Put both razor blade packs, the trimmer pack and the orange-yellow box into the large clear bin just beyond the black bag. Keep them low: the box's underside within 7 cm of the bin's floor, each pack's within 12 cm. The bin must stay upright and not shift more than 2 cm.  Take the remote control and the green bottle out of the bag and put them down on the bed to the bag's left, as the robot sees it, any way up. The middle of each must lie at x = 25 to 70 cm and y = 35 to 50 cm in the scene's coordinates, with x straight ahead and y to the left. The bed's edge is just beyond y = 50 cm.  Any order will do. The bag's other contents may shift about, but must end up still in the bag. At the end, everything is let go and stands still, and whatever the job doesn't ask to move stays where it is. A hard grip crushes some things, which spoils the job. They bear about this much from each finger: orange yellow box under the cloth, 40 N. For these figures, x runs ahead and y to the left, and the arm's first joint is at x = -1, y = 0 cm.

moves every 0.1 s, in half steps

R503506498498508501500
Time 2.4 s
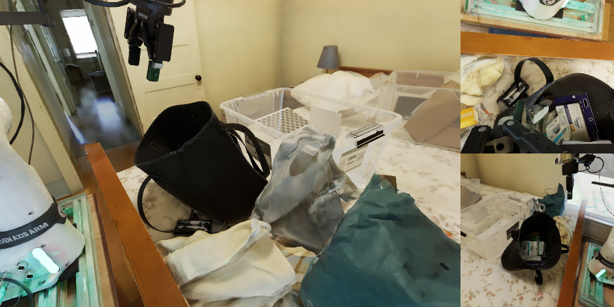C530 R454520368467594501438478575087e371452319

R506514494497514499500
R515532486493536500484
R524550478492556498484
R533570473490574499472
R535582469488586500482
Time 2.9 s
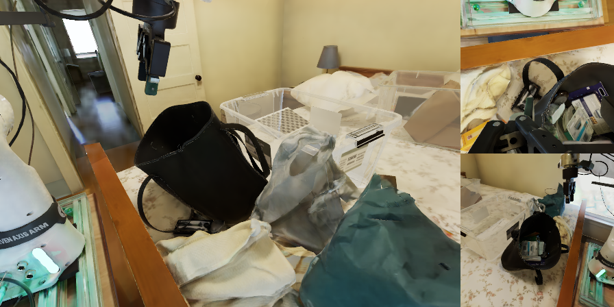C530 R457527364468595504461483590067e370452320

R536588471488594500468
R536592474488598500476
R533594477489598502469
R531596479489598505479
R528600481490598506472
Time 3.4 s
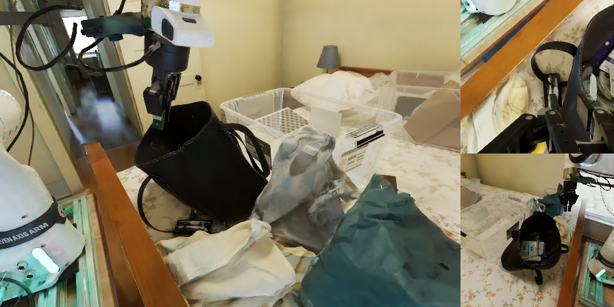C530 R463544359472595514519491598024e370452324

R526602482491600508482
R524610485492600510483
R520614488494600513491
R516622492497596514500
R514628496499594517500
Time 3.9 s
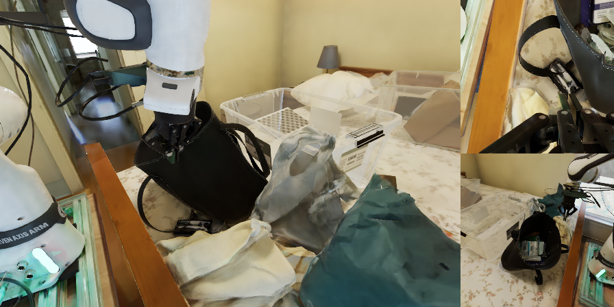C530 R467564357478594525572498569006e375450327

R511634503500590519500
R509638504504588521495
R508640509505582523514
R508642509506576525500
R508632509505564523500
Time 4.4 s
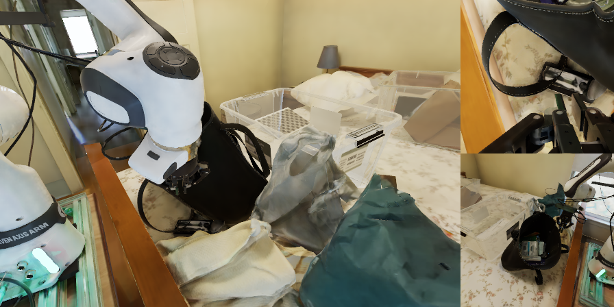C530 R468588359483590540597508524017e390449331

R508624509505556523492
R509606511501544518486
R509590511501532513490
R514566508501520509500
R518546506500514504500
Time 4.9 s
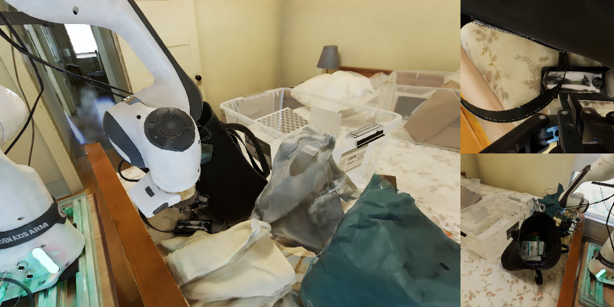C530 R466605362483587546598519499006e409452335

R520528502501508502500
R519516500
R519508500
R516506500
R514504501
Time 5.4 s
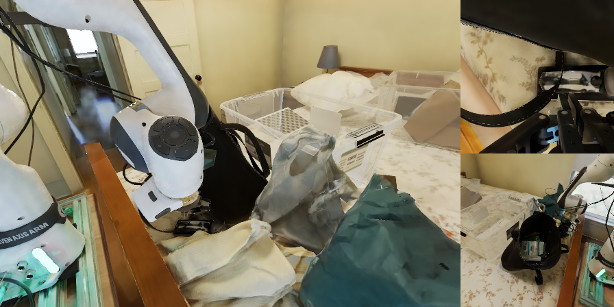C530 R467607362484587547598520497006e413453337

R512504500
R507506500
R504504500
hold
hold
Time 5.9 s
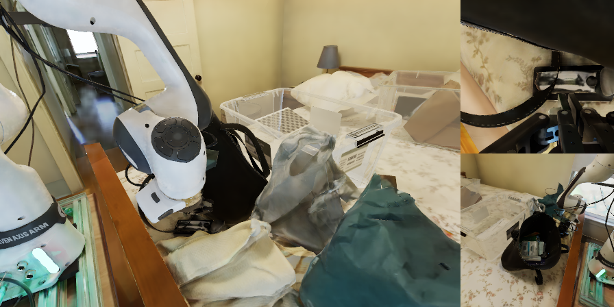C530 R469608362484587547598519497006e414453337

hold
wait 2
R499510503499504503495
R500520507500506504514
R498538513501510509500
R499552514502512511500
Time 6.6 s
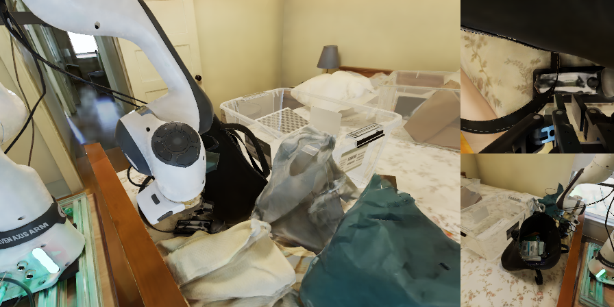C530 R469610363485586548597521493017e417454338

R501562518501514513494
R501566518501516513487
R503566517501514513491
R503564517501514513500
R500546523505510509500
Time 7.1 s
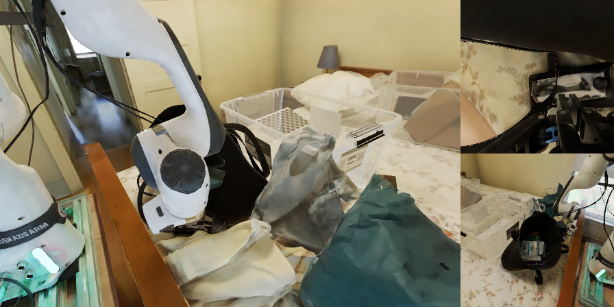C530 R468621366483584551594529484007e428460342

R498530532512506504500
R495516543520502502500
R493506551528502499500
R495500553529502498500
R498498550529502498500
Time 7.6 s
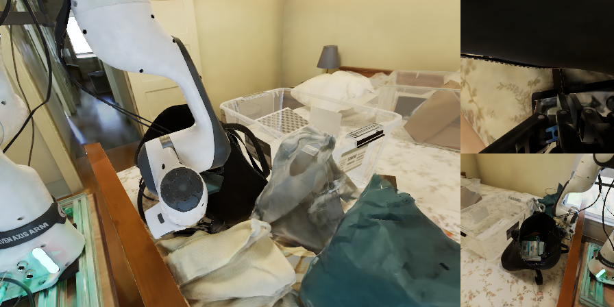C530 R467625373484579559594530485007e434464344

R501496539525502499500
R503494531521500499500
R504494521514500501500
R503492517511500503500
R501490513508502502500
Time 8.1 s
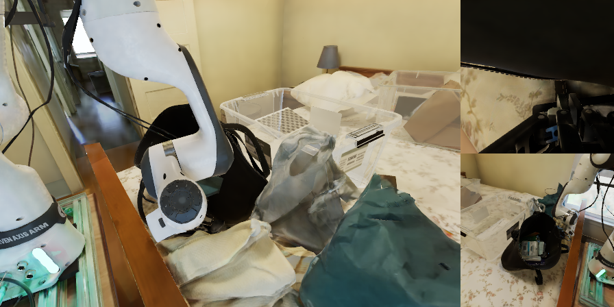C530 R467626376484575564594530487007e437466343

R500490512508502502500
R500490512508502502500
R499490510508502502500
R500490507507502500500
R500494504
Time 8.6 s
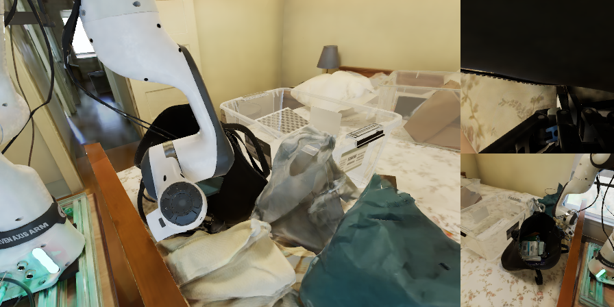C530 R467625378485573566594531487007e437466343

R501496502
hold
hold
R497504507
R497510511
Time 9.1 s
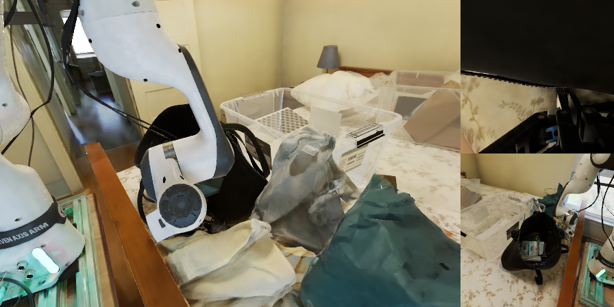C530 R467624378485572568594531488007e438467342

R496516516
R494524518
R495526515
R496526512
R499522505
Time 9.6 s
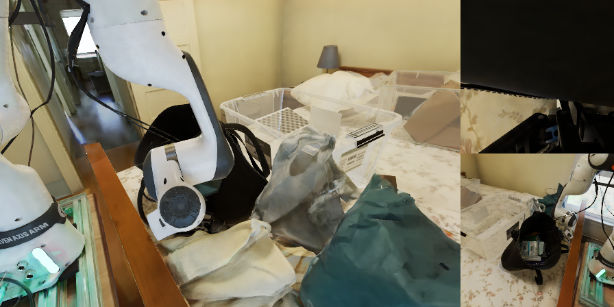C530 R466626382485571569594532488007e439468343

R500516500
R501512497494498501500
R500510496494498501500
R500510496494498501500
R500510496494498501500
R500510496494498501500
R500508496494498501500
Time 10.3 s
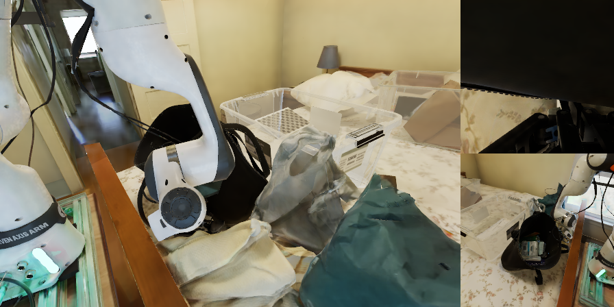C530 R466627382485571568594531488007e440469343

R499506498
R498504501
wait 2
R497500499
R497502495497500502500
R497502490494500501500
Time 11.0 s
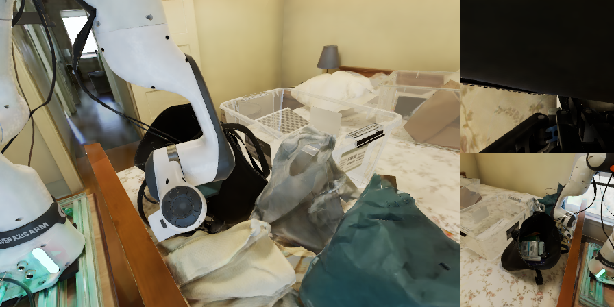C530 R466628381485573567594531488007e441469344

R496500486492500502500
R497500483490500503500
R496498482490500503500
R497496480490500503500
R499494482490500503500
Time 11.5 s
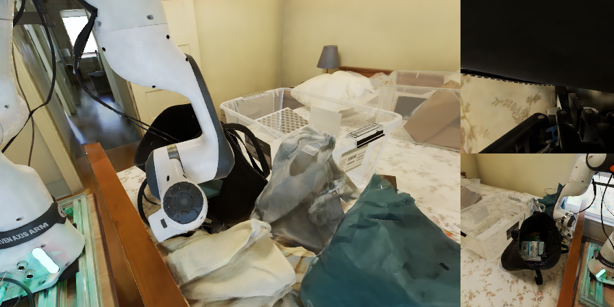C530 R466630379484576563594530487007e440469345

R500492481490500503500
R500490481490502503500
R500488481490502503500
R502488480490502503500
R502486480491502501500
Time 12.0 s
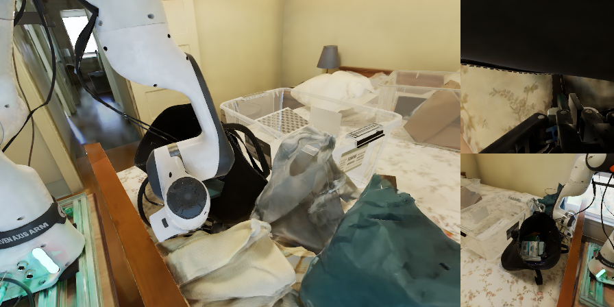C530 R466631376483579558594531486007e440469346

R502484480491502501500
R502484480491502501500
R502482480492502502500
R504482479492504502500
R504482479492504502500
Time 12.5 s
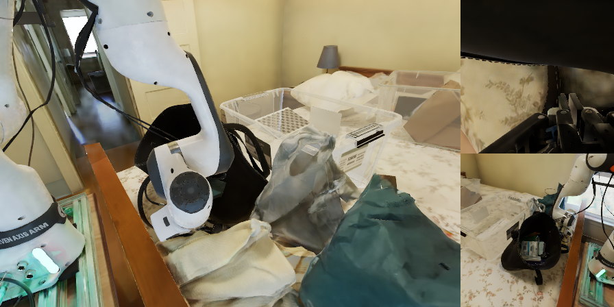C530 R467632374482582554594531485007e439469347

R504482479492504502500
R504482479494504501500
R501482483
R501482486
R499482487
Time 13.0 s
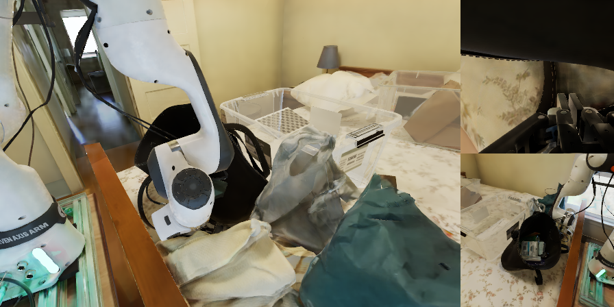C530 R468632372482584552594531483007e439468347

R500482488
R501470483
R504456476
R507426465501498497500
R507400461501494495500
R505370457503482489500
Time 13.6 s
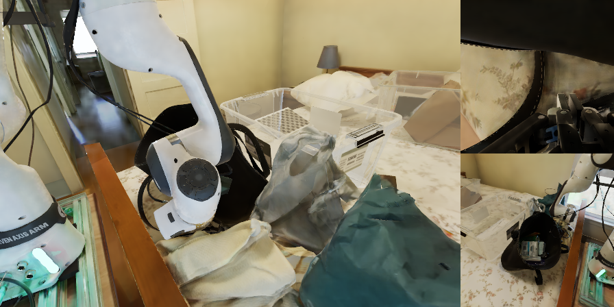C530 R472625366482586548595528486007e433464344

R500348458505472485500
R496332463504458479507
R493326465501448474507
R490326469497438472527
R487332471496432470522
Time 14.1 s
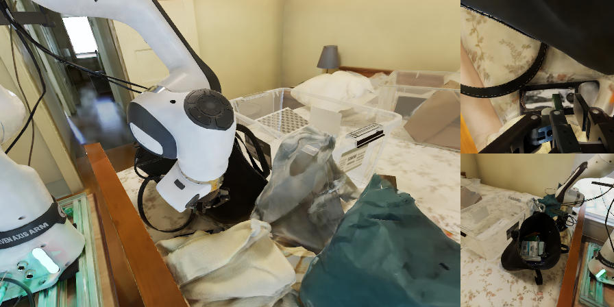C530 R478598357481590539598513518022e410452335

R488340472493430469540
R488348470493428469531
R490364469493432474538
R494376471494434475529
R493400474496442482530
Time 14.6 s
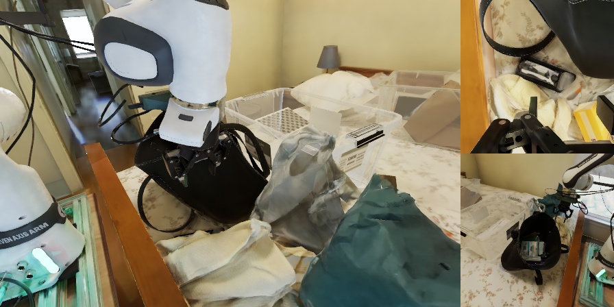C530 R481572352487596525583497556068e386449328

R492418479496450486521
R488444484498462492515
R486462488498472497505
R484480489500480500500
R483490492499486503500
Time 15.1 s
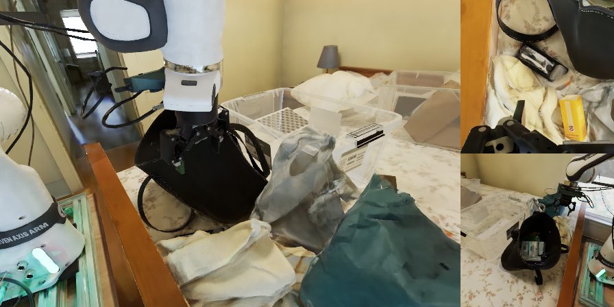C530 R482563351491597520571492570088e379450326

R481494493500490504500
R481496493500492504500
R481496493500492504500
R481496493500492504500
R484494493500494504500
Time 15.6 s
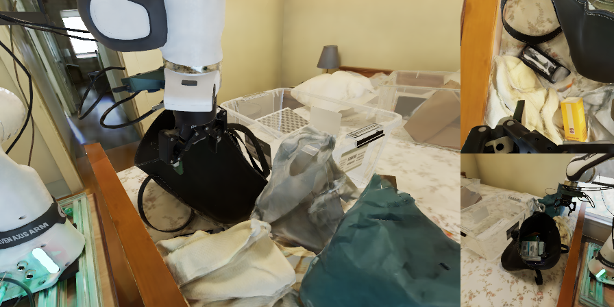C530 R481563351489597520569493572088e379450326

R491494494
R496496493
R500498496
hold
hold
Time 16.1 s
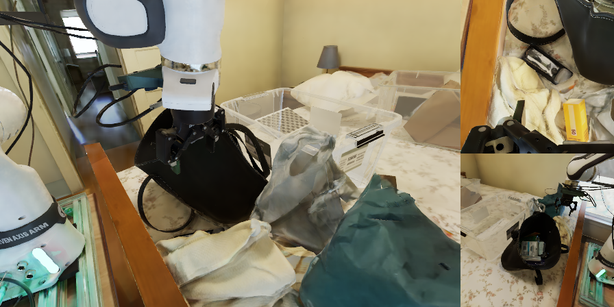C530 R480562350488597520568493573088e379450326

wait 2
R500506500499498498500e499500503
R501516502498492497500e503498512
R501532502496480493500e509496523
R500554504492468491500e517496536
R499580505490456487500e529494548
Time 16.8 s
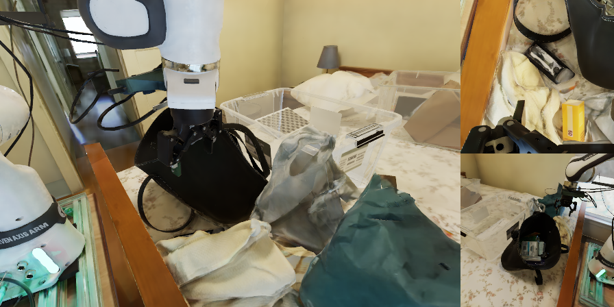C530 R479564350488598516559494581088e379450330

R497604507491446485500e540494555
R490618506492436486500e550496556
R481626507494430490500e557498552
R474628507497428490500e561500547
R467624508500426493500e562502537
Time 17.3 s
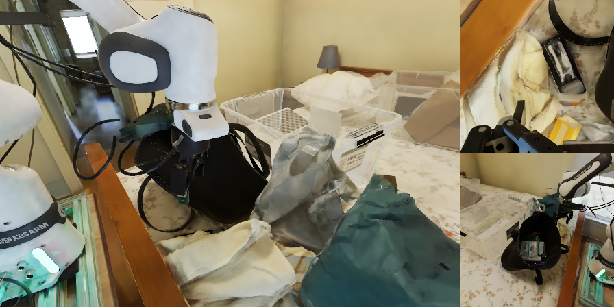C530 R475584351489599504518498598088e387449340

R461616510503428493500e560504529
R460604511506430494500e556504520
R461590512508436493500e549504512
R465576512508446493500e544504506
R474558511508458493500e536504501
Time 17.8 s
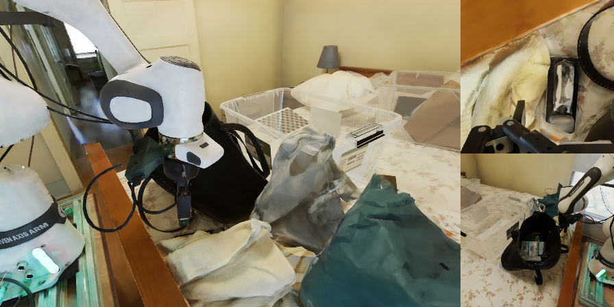C530 R466600353488599500474497597088e395450344

R484542508508472493500e527502498
R494526506506486494500e518502496
R499516503505494492500
R504512502503498493500
R504510502503500493500
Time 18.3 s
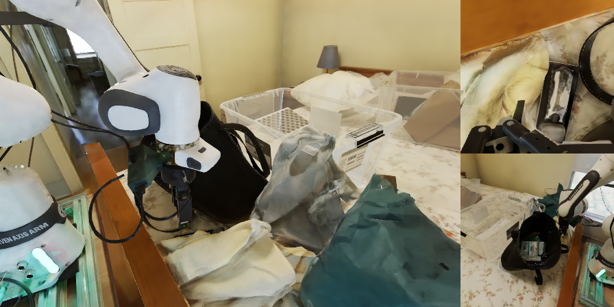C530 R464603353488599501465495593088e397450344

R503510501503502493500
R504510500503502493500
R502508499504502495500
R500506500
hold
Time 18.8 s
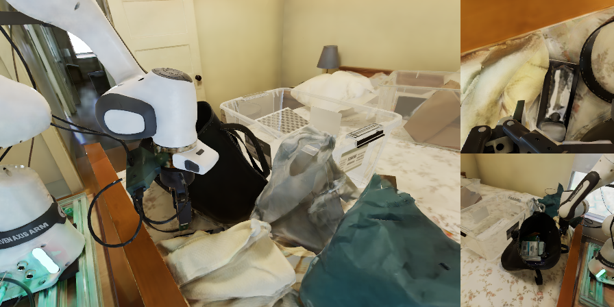C530 R464604353491600502465495594088e398450344

hold
hold
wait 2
R500510504502500503500
R501520509504500507500
R501540518507498512490
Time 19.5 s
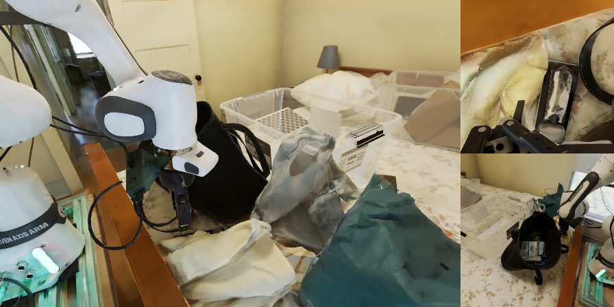C530 R464606353490599503464494593086e401451342

R504556526513498518490
R509564534516500518489
R514566538518504517500
R526558531513506502495
R533550524506506487500
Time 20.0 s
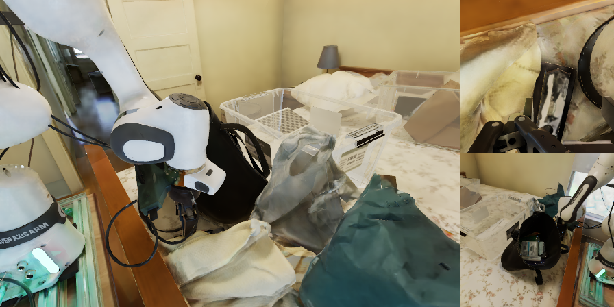C530 R465615356485598510462485591073e417455329

R536540518499506475500
R533534515495504468500
R525526510493504469500
R517520508493504474500
R515516505495504477500
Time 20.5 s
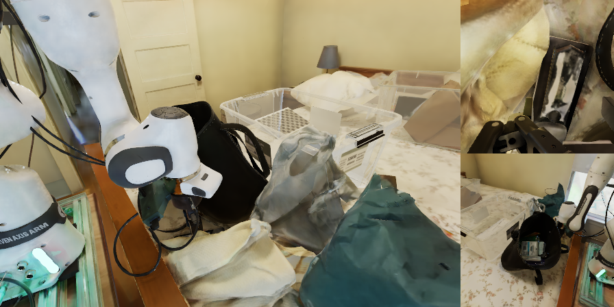C530 R471622358503600509461493592073e427459331

R516514504495504480500
R518514503495504480500
R519514505495504477500
R519520505496504479500
R519526505496504482500
